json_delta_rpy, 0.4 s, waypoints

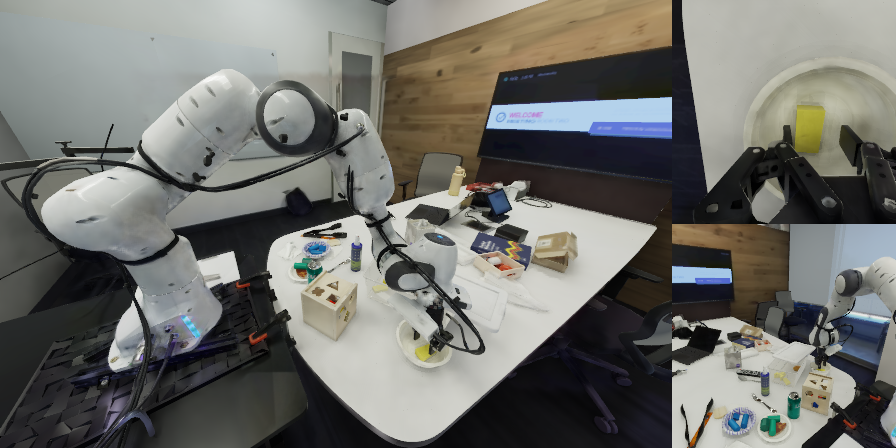R 556 -301 56, -1 -9 -100, 4 99 -9, 51. Camera 132 -511 647, 46 77 -45, 86 -51 0

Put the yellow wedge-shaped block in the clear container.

{"arm": {"position": {"x": -0.3, "y": -2.5, "z": -30.8}, "rotation": {"roll": -0.2, "pitch": -0.2, "yaw": -0.4}}}
